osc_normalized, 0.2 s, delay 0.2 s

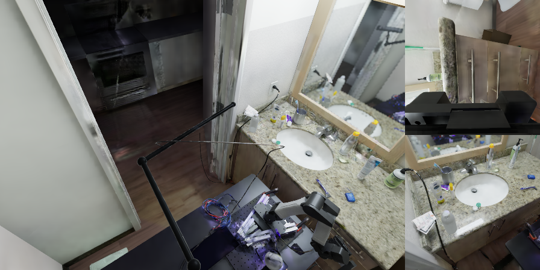R 227 -290 -58, 85 -27 -46, -47 3 -88, 36. Camera -613 -234 1185, 39 58 -72, 83 -56 0

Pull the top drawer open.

[0.001, -0.003, 0.001, -0.003, 0.003, 0.005, -0.03]
